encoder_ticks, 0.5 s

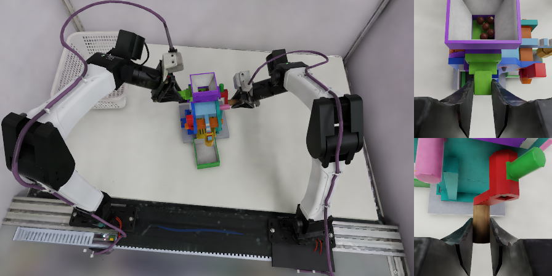R joints 14 118 91 -46 -60 -89, 400 -78 107, -7 87 -49, 94 21 25, 19. L joints -16 93 79 -40 49 45, 344 96 207, 19 -84 -51, -98 -22 0, 22. Camera -122 -14 829, 46 2 -89, 7 -100 1
2202,3396,3081,1519,1371,1037,19,1872,3104,2943,1594,2605,2563,22

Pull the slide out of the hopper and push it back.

2202,3395,3081,1514,1371,1036,0,1899,3097,2943,1560,2621,2599,0
